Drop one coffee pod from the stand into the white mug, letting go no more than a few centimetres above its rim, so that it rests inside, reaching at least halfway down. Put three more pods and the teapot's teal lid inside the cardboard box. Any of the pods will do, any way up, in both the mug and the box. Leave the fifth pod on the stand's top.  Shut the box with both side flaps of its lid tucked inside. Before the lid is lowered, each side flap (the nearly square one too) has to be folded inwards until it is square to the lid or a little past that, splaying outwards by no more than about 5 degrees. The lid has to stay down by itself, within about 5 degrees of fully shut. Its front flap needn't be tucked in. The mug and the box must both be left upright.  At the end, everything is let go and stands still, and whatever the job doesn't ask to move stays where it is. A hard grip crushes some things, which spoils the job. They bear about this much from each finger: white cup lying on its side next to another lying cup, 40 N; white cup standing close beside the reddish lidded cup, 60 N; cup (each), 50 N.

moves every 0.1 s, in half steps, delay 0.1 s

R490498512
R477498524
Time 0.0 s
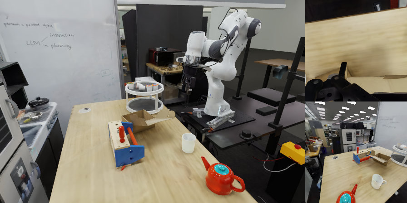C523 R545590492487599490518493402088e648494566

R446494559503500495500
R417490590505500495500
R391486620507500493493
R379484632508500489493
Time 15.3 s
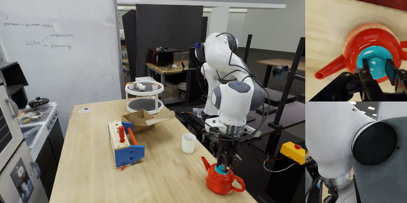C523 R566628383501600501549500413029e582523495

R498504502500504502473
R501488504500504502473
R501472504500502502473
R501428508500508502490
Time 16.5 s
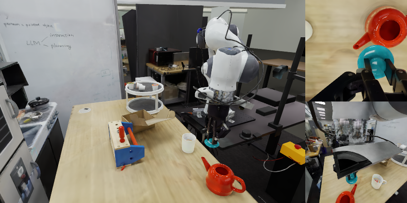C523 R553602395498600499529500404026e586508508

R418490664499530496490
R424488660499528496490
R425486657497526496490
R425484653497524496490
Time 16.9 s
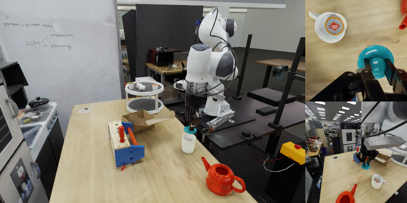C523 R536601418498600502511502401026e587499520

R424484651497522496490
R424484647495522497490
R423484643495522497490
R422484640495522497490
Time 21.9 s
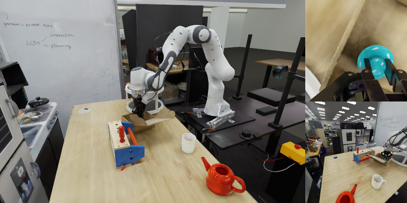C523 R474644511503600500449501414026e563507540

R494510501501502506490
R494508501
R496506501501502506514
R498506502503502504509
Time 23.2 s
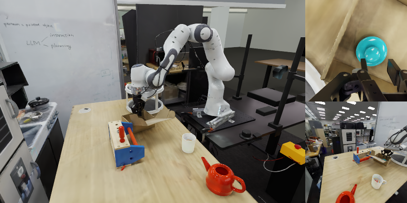C523 R472636511499600499448499415038e566504541

R499320561501488496500
R496312567501488496509
R493312570501486496505
R487326583499486496510
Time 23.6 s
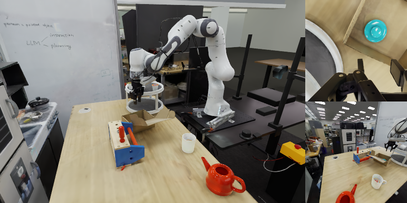C523 R470612519498600500450499414047e576496545

R480340594499484496506
R470374620499484496510
R461402638499484494505
R453440651499486494509
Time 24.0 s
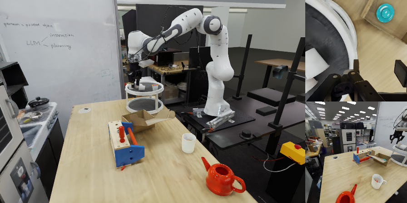C523 R466589535497600501454500411058e583493550

R445466656497486492505
R445486640497486492508
R446498624497486492500
R456502584495488495500
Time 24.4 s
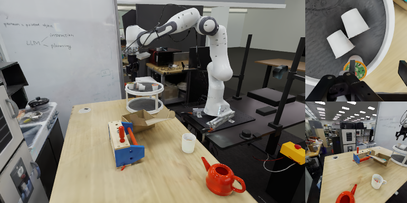C523 R460583559498600502457501410067e580494554

R466500554495490495500
R479496521495490495500
R486492504495492495500
R493492495495492495500
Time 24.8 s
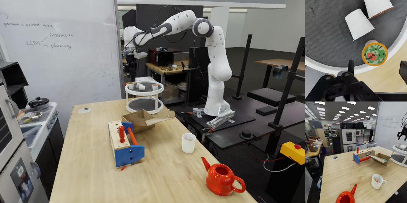C523 R455584570498600502459501409069e575497556

R495492493495494495500
R497494494495494495500
R497494494495494495500
R495496497497494496500
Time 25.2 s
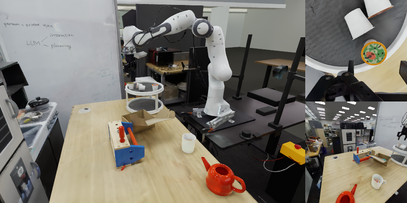C523 R455583569499600501460501408069e574497556

R496498499
hold
hold
hold
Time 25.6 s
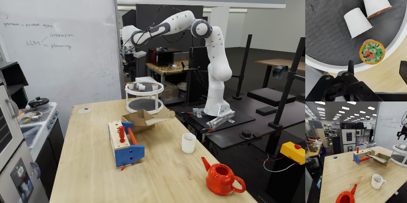C523 R454583569500600500462501407069e573498556

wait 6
R500516500
R498536500
R498566500
R494592499
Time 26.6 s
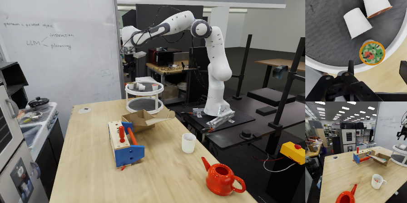C523 R454585569501600500463501407069e572498556

R494588499
R498574500
R500544500
R500520500
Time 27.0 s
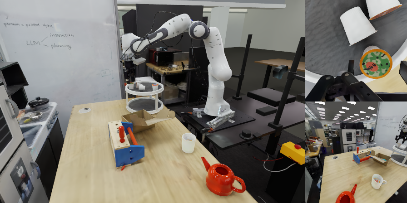C523 R454596569503600501463501407069e569500556

R500506500
R498502498499502506500
R500504498499502506460
R502504500499502504460
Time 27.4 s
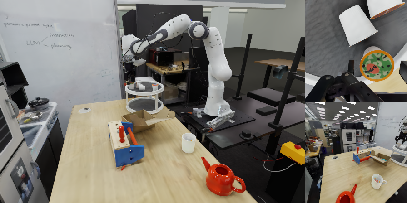C523 R454598569502600500462501407068e569500556

R506504499500500502460
R506500499500500500460
R506498499500500500460
R504498499500500500460
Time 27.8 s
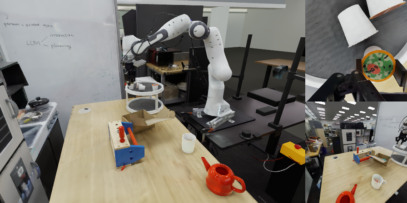C523 R454598569500600500462500408049e569500556

R504480499500500500460
R506464499
R506424499500502500490
R510390498500506498490
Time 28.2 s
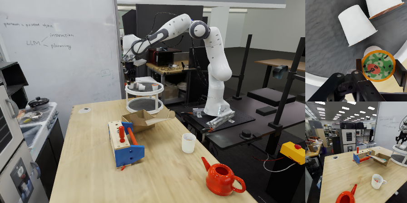C523 R454596569499600500462500408049e570499556

R516384483500508498490
R515392469501512496490
R529440427501518496490
R539486387503522493490
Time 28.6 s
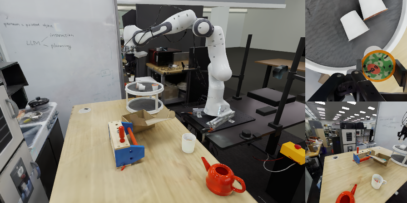C523 R456581566498600499460498408049e576496556

R552528354503524493490
R565554342505524493490
R569564346506524497490
R570564353506524499490
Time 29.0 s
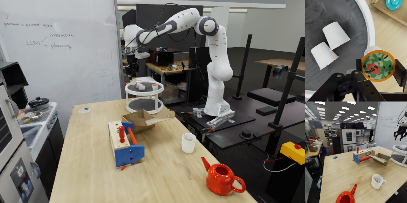C523 R462584544500600497451498413049e580494552

R571562357506522501490
R569560360506522501490
R566562362506524501490
R562566363506526501490
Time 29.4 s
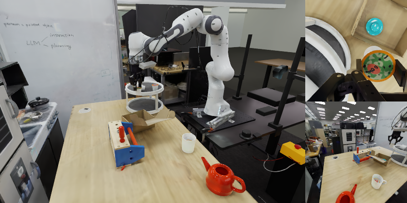C523 R472594519501600497444499417049e584493547

R551570385507524503490
R540576405507520503490
R522568444507516503490
R506560473506512501490
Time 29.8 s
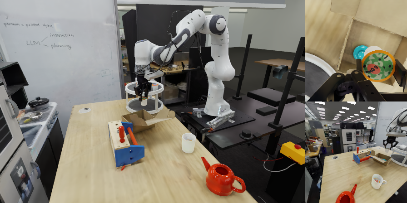C523 R482604500501600498436499423049e585493543

R491540495504510501490
R484522502504508501490
R483510505504506501490
R483504505504506501490
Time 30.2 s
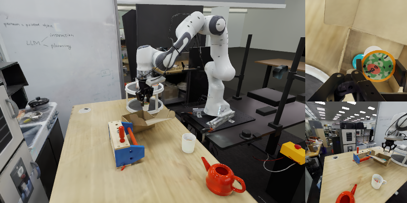C523 R484610497501600498434499425049e583493542

R483502505504504501490
R483502505504504501490
R484502504
R486502500
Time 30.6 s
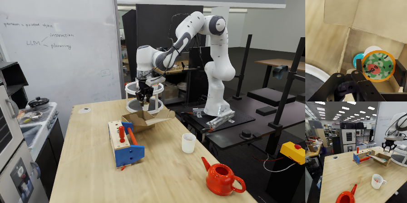C523 R484610498500600499433499425049e583494542

R488502498
R493502495
R497502496
hold
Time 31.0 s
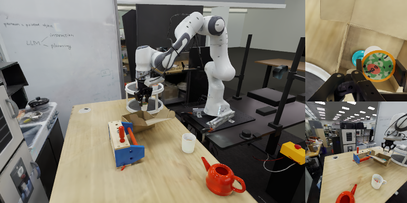C523 R482610498500600500433500426049e582494541

hold
R504498501
R504496501
R505498503
